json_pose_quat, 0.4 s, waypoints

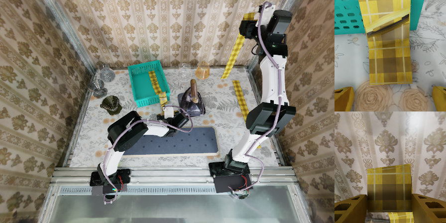R 541 -402 438, 99 4 -14, 4 -100 -4, 44. L 342 -8 12, 85 12 -52, 14 -99 0, 76. Camera -124 1 852, 50 -1 -87, -7 -100 -3
{"right": {"position": [0.541, -0.402, 0.438], "rotation": [0.026, -0.755, -0.002, -0.655], "gripper": 0.044}, "left": {"position": [0.342, -0.008, 0.012], "rotation": [0.035, -0.869, -0.061, -0.490], "gripper": 0.076}}

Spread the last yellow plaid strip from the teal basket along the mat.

{"right": {"position": [0.587, -0.424, 0.447], "rotation": [0.012, -0.713, -0.006, -0.701], "gripper": 0.000}, "left": {"position": [0.341, -0.009, 0.009], "rotation": [0.035, -0.873, -0.059, -0.482]}}
